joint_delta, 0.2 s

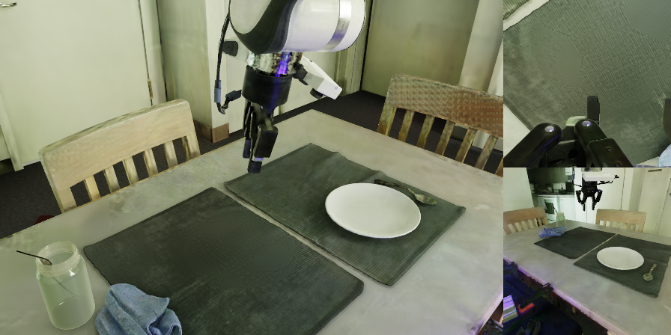R joints -2 15 0 -119 13 140 -70, 607 -3 194, 10 13 -99, -84 55 -1, 49. Camera 130 456 565, 62 -60 -50, -69 -72 0

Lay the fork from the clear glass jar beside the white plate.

R515504516531484457492504
